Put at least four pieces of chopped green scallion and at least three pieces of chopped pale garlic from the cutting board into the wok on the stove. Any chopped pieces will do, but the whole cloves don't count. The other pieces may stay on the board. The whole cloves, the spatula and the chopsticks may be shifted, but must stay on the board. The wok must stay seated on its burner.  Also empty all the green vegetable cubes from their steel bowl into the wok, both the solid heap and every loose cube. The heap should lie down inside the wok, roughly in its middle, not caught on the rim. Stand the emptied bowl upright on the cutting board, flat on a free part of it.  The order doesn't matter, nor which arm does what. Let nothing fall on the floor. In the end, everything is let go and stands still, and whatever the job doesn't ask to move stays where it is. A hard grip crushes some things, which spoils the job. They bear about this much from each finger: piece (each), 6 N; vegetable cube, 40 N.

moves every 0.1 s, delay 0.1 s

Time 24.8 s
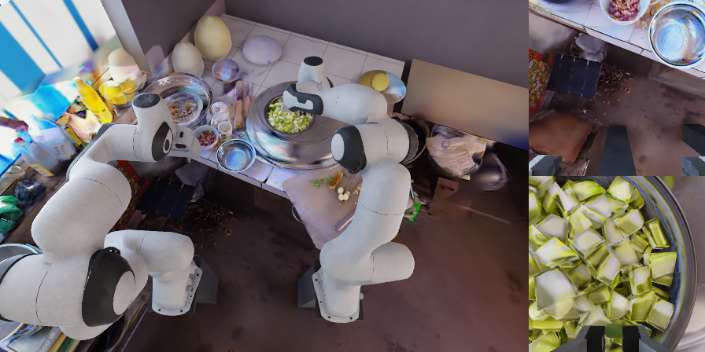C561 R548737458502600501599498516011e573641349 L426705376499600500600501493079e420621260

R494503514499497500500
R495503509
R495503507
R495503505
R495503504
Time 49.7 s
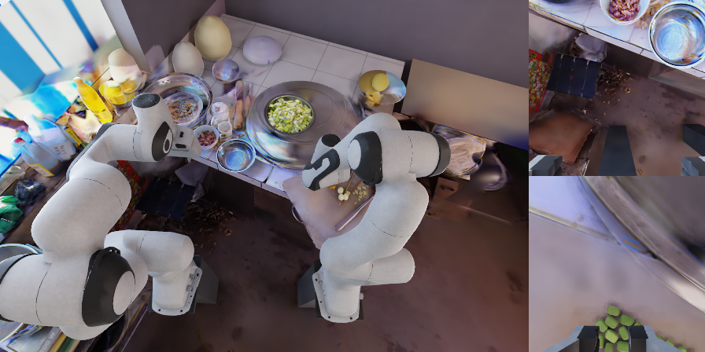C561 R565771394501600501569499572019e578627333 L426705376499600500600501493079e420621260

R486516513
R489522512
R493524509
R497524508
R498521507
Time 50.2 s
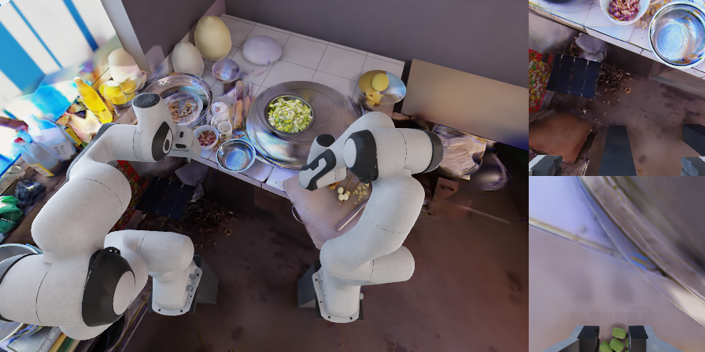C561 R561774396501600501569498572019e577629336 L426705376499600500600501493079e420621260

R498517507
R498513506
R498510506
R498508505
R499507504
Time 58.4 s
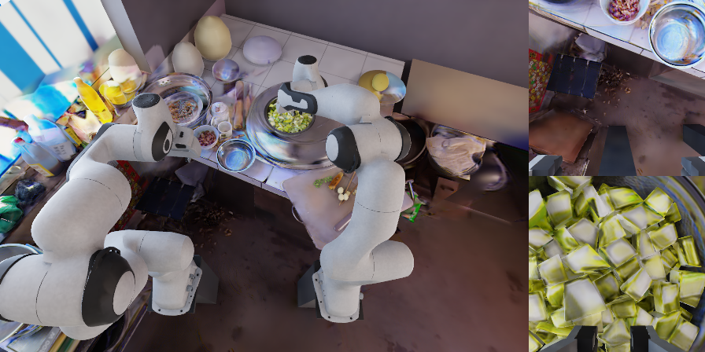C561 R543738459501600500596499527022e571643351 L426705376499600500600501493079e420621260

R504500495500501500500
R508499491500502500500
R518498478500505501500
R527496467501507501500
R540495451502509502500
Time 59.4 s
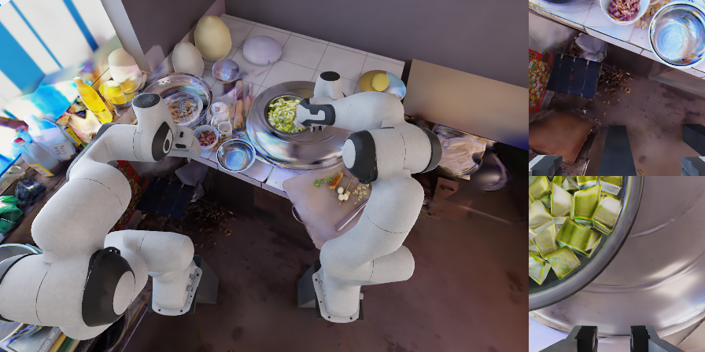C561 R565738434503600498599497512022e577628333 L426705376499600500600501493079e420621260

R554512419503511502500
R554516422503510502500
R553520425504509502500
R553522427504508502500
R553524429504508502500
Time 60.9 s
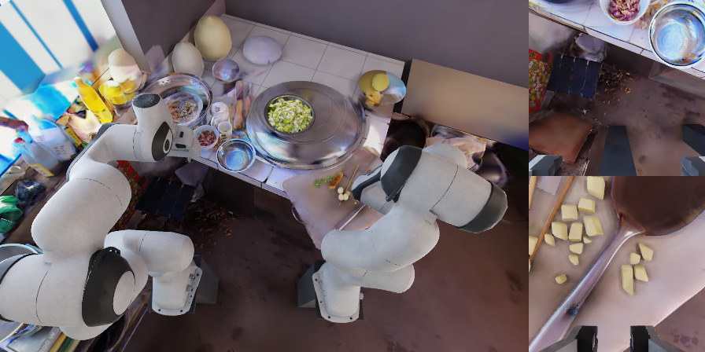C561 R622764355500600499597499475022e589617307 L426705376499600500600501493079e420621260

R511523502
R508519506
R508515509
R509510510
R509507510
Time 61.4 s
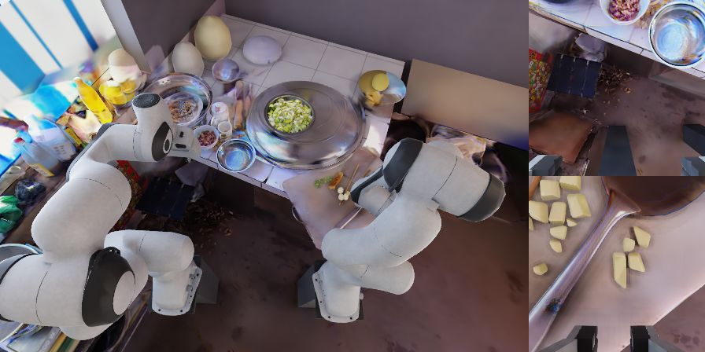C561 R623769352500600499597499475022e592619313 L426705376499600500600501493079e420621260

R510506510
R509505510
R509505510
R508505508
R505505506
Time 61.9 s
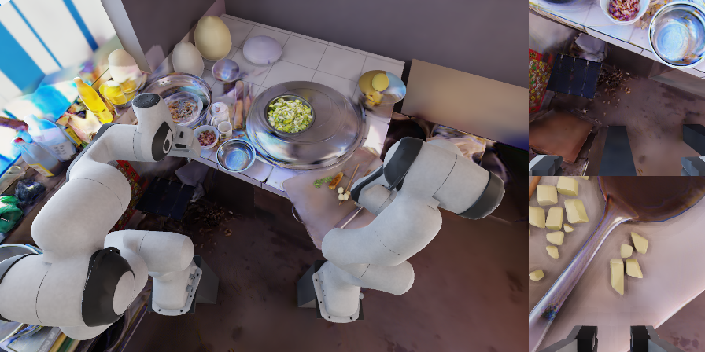C561 R624770354501600500597499476022e593620315 L426705376499600500600501493079e420621260

R503504503
R501502501
hold
R499498499
R499497499
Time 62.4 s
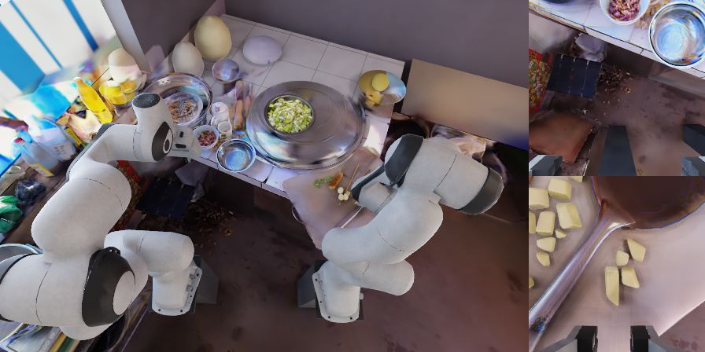C561 R626771355501600500597499476022e595621317 L426705376499600500600501493079e420621260

R499497499
R499497499
R499497499
R499497499
R499497499
R499497499
R499498499
R499498499
R499499498
R499500498
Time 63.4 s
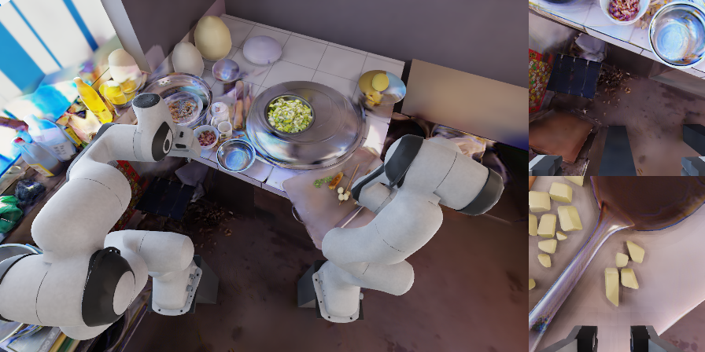C561 R626771355502600500597499476022e595621317 L426705376499600500600501493079e420621260

hold
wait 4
R500503501
R500506502
R500513504
R500519505
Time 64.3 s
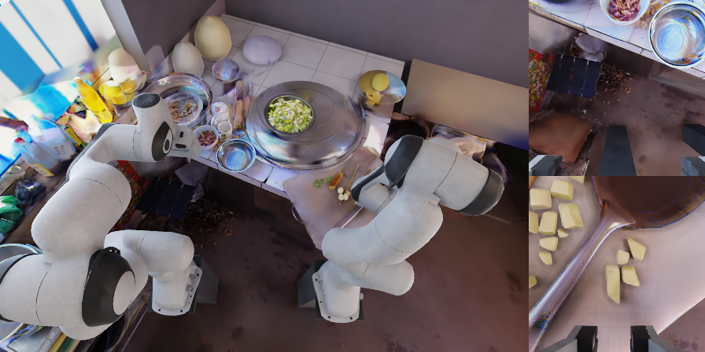C561 R625771355501600500597499476022e595621317 L426705376499600500600501493079e420621260

R501524505
R502527504
R504525507
R505522510
R506517514
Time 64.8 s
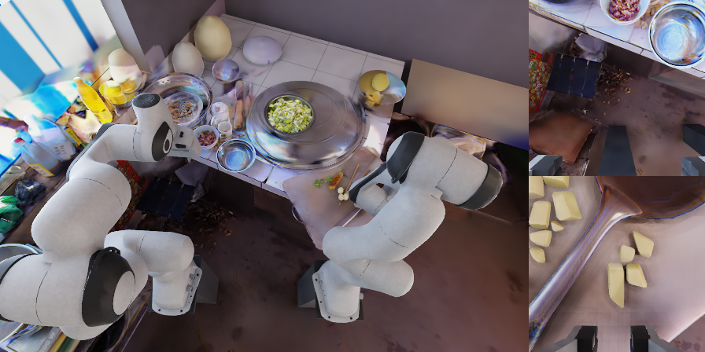C561 R625775354501600500597499476022e598624321 L426705376499600500600501493079e420621260

R505513516
R505510514
R503509512
R502509509
R500509508
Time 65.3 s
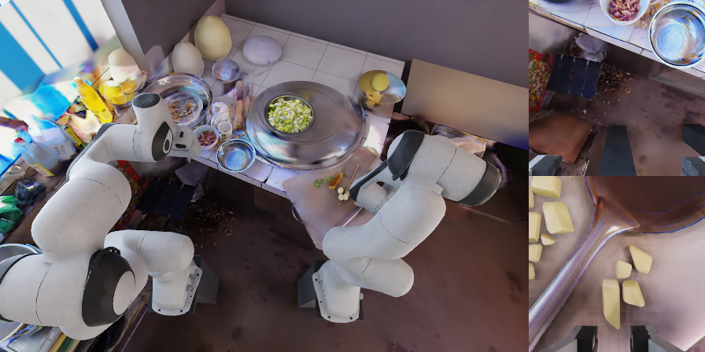C561 R626777357502600500597499476022e599626324 L426705376499600500600501493079e420621260

R500509507
R500509506
R500509506
R500509506
R500508506
R500506504
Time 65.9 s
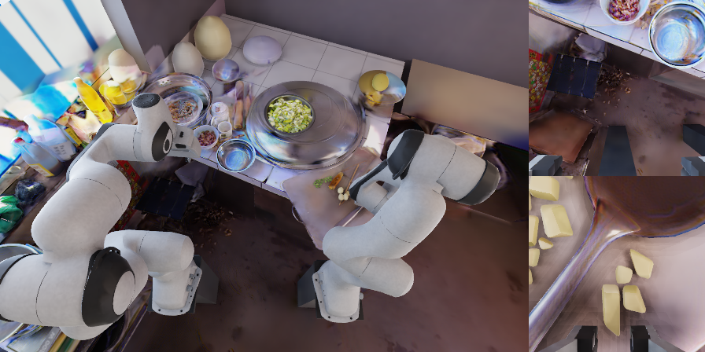C561 R626778358501600500597499476022e600626325 L426705376499600500600501493079e420621260

R500504503
hold
hold
R500498500
R500498499
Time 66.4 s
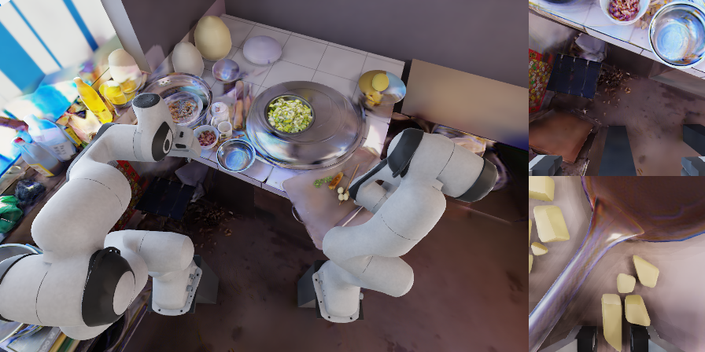C561 R626780359501600500597499476022e601628327 L426705376499600500600501493079e420621260

R500498499
R499498499
R499498498
R499498498
R499498498
R499498498
R499498498
R500498498
R500498499
R500498499
R501498499
R501498499
hold
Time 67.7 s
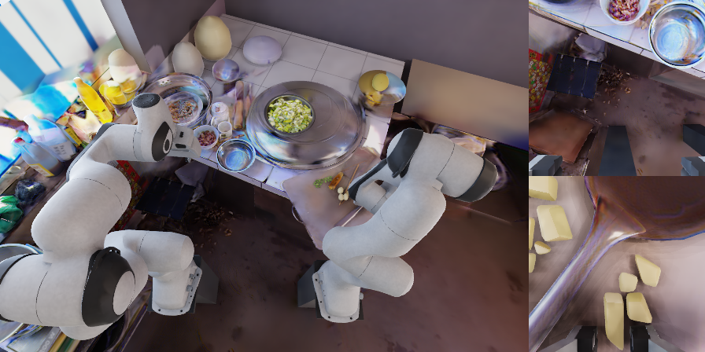C561 R626779359501600500597499477022e601628327 L426705376499600500600501493079e420621260

hold
hold
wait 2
R500501500500500500490
R500501500500500500490
hold
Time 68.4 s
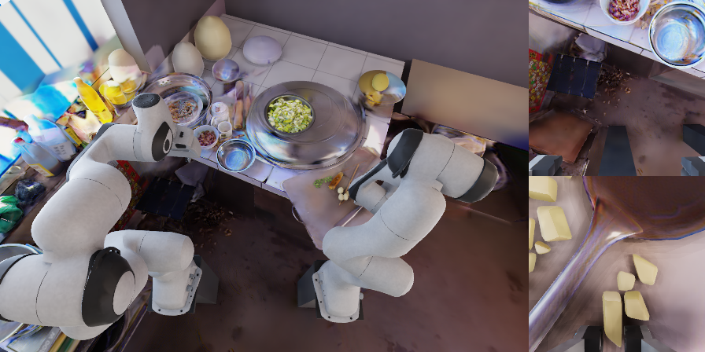C561 R626779359501600500597499476012e600627326 L426705376499600500600501493078e420621260

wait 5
R500495501
R500490501
R497475505
R492462508
R478456523499499501500
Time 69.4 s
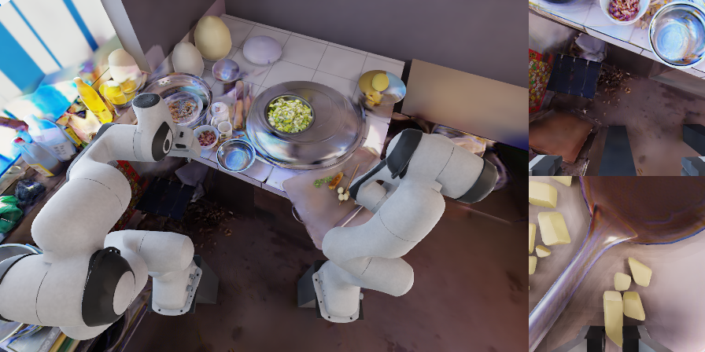C561 R627777360502600500597498476011e598626325 L426705376499600500600501493078e420621260

R465454536
R452456550499499502500
R447459558
R447462563498499501500
R448463566
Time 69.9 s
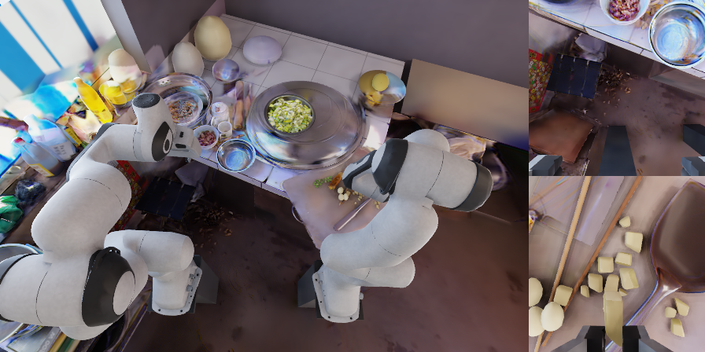C561 R613762375501600502598499479011e587619315 L426705376499600500600501493078e420621260

R449465567498499500500
R450466568
R450467568497499500500
R451468569496500499500
R451472571496500499500
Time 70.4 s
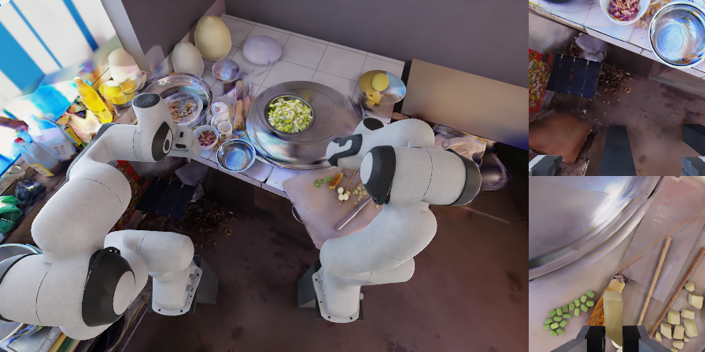C561 R592748400500600503598501483011e580618315 L426705376499600500600501493078e420621260

R451476573496500498500
R450483575496499498500
R450489577496499498500
R449495579496499498500
R449499580496499498500
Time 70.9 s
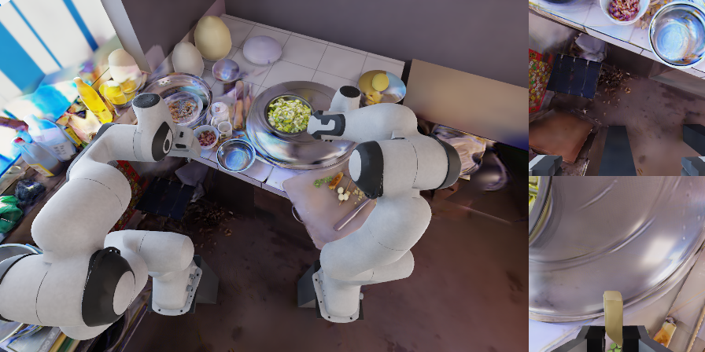C561 R572737424499600504599502486011e576622323 L426705376499600500600501493078e420621260

R451504580496499497500
R452507579496500497500
R459510572496500497500
R465512564496500497500
R475512552497501497500
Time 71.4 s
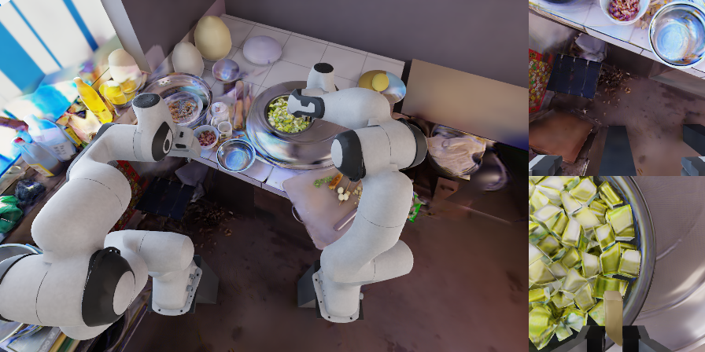C561 R552735449499600503599502490011e570633340 L426705376499600500600501493078e420621260

R482510542497501497500
R490507532497502497500
R494505524497502497500
R498503518498502497500
R499503513498502497500
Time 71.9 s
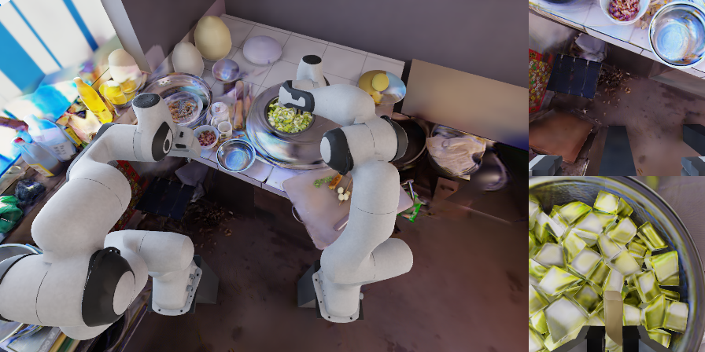C561 R545738460499600502600502491011e567643350 L426705376499600500600501493078e420621260

R501503509498503497500
R502502507498503497500
R503502506498503497500
R503502505498502497500
R503502504498502497500
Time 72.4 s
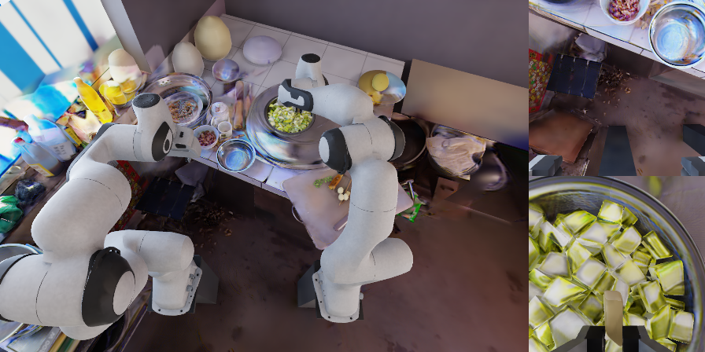C561 R544738462499600502600501491011e567644351 L426705376499600500600501493078e420621260

R502502504498502498500
R501502503
R501501503
hold
hold
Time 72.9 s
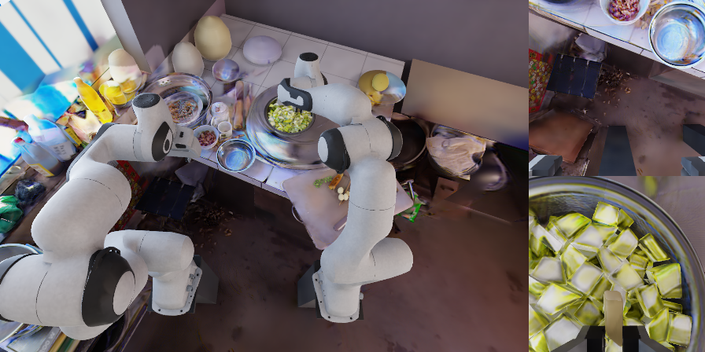C561 R544738463501600500599499489011e567646352 L426705376499600500600501493078e420621260

hold
hold
hold
hold
hold
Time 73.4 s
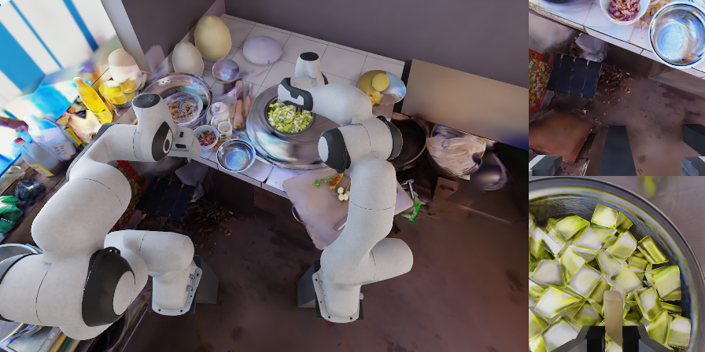C561 R545738464501600500599499489011e567647353 L426705376499600500600501493078e420621260

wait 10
R501500498500500500511
R501500498500499500511
R501500498500499500507
hold
hold
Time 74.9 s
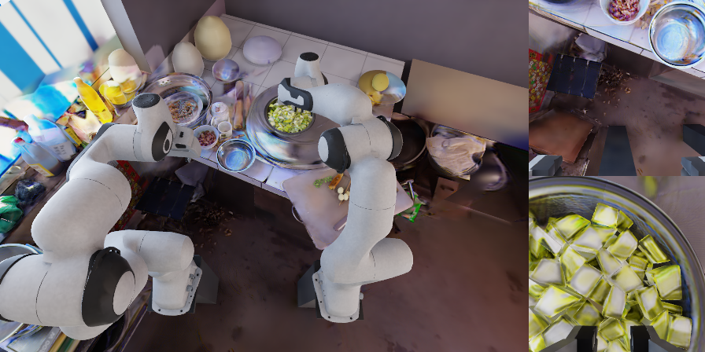C561 R545739463501600500599499489022e567647353 L426705376499600500600501493078e420621260

hold
hold
hold
R503499496
R507499491
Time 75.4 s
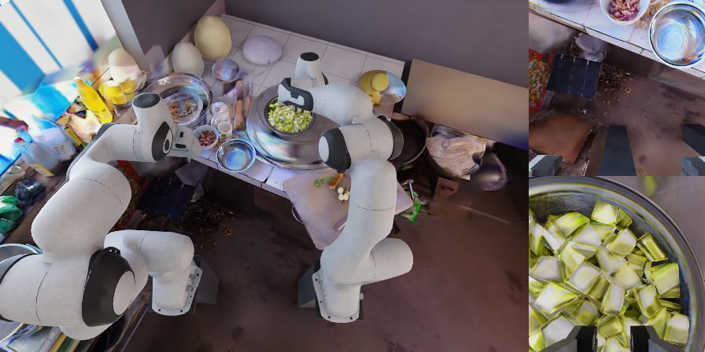C561 R545738463501600499599499490022e567646352 L426705376499600500600501493078e420621260

R518498478
R528496466501499500500
R542496449502498500500
R552495435502497500500
R558497424502497501500
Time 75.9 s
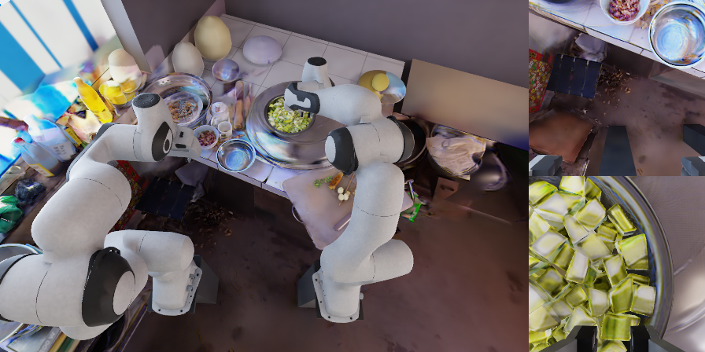C561 R554738454502600498600498492022e570639346 L426705376499600500600501493078e420621260

R561499418502497501500
R561504416502498501500
R559507416503498501500
R557512418503499502500
R556516420503499502500
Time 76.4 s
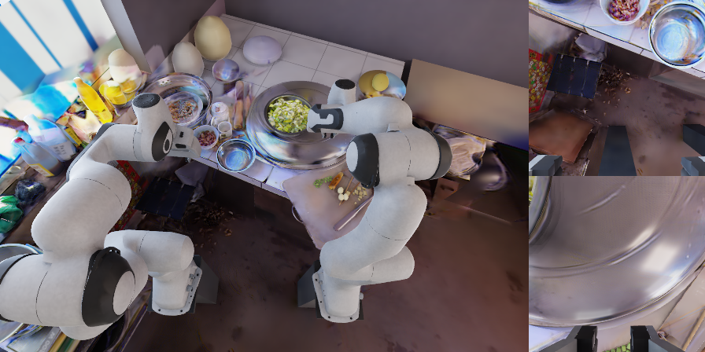C561 R577740425503600497600497497022e577624328 L426705376499600500600501493078e420621260

R555519423503499502500
R555522426504499502500
R554523428504500502500
R555523430504500502500
R555523431504500502500
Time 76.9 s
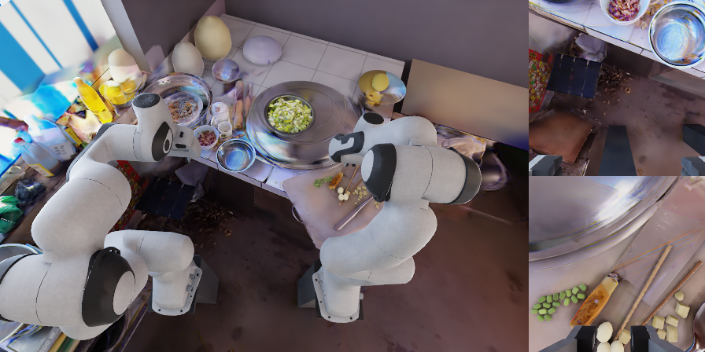C561 R599750395502600497600498500022e582618315 L426705376499600500600501493078e420621260

R556523433504500501500
R556523434504500501500
R556523436504500500500
R551521444503500500500
R547520452503500500500
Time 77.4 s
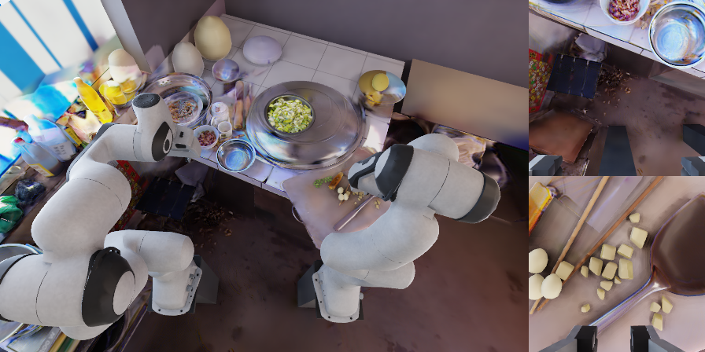C561 R620760367501600498600499502022e587617310 L426705376499600500600501493078e420621260

R535522470
R527525483
R518525495
R512523503
R509519507
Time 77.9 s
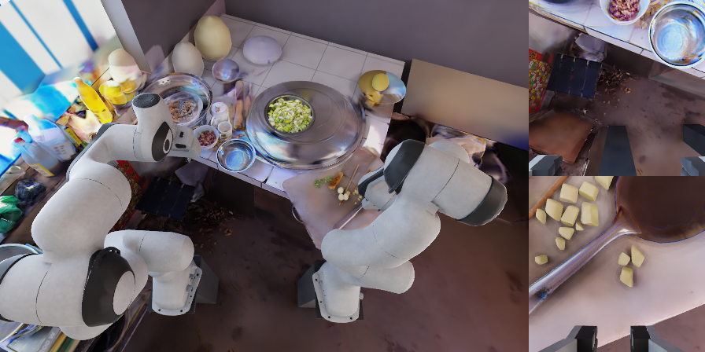C561 R629767354499600500600501503022e592619312 L426705376499600500600501493078e420621260

R509514509
R511510510
R512507510
R512506510
R512505510
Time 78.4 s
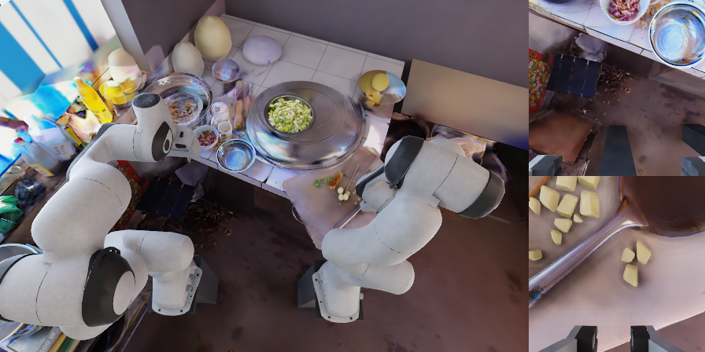C561 R628770354499600499600501504022e594620315 L426705376499600500600501493078e420621260

R512505510
R510505509
R507505506
R503504503
hold
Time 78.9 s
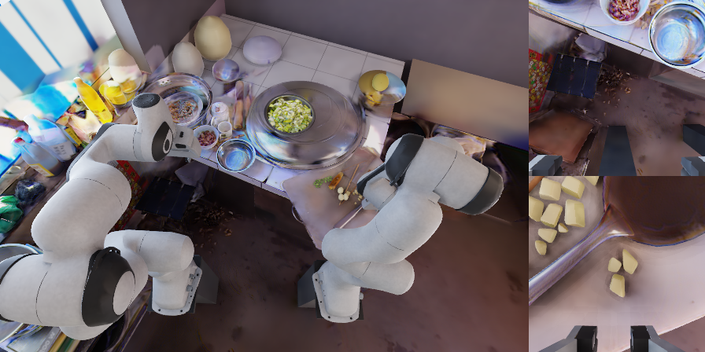C561 R631771356501600500600499502022e595622318 L426705376499600500600501493078e420621260

hold
R499498499
R499497499
R499497499
R499497499
R499497499
R499497499
R499497499
R499497499
R499497499
R499498498
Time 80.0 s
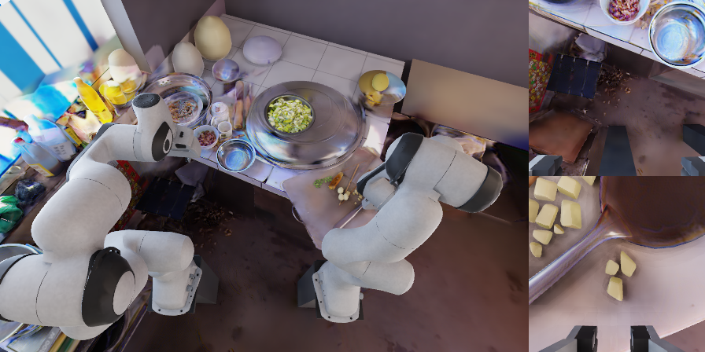C561 R631771357501600500600499502022e596622319 L426705376499600500600501493078e420621260

R499499498
R499500498
hold
hold
hold
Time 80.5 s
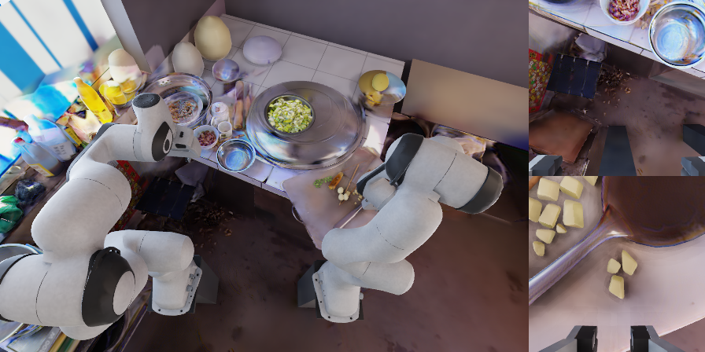C561 R631771356501600500600499502022e596622318 L426705376499600500600501493078e420621260

hold
R501503501
R501507502
R501513503
R501519505
R502524505
R502527505
R503525508
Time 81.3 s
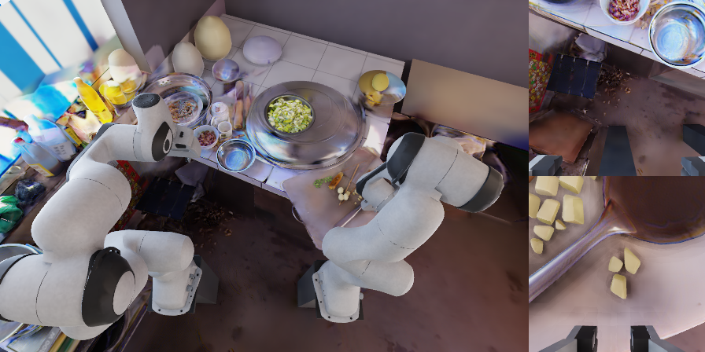C561 R631773356500600501600500502022e597623320 L426705376499600500600501493078e420621260

R503522512
R504517515
R503513517
R503510517
R501509517
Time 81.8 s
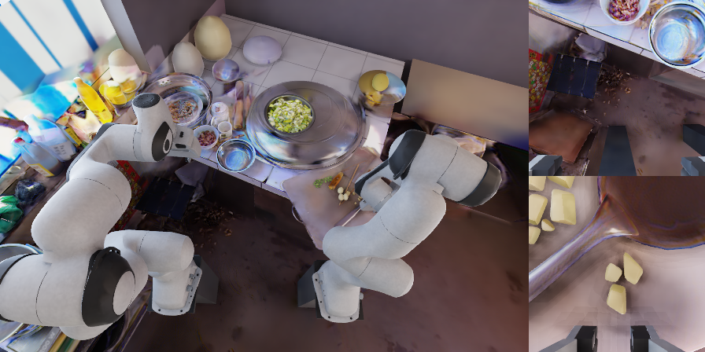C561 R631777358500600500600500503022e600626324 L426705376499600500600501493078e420621260

R500509516
R499510514
R498510512
R498510509
R498510508
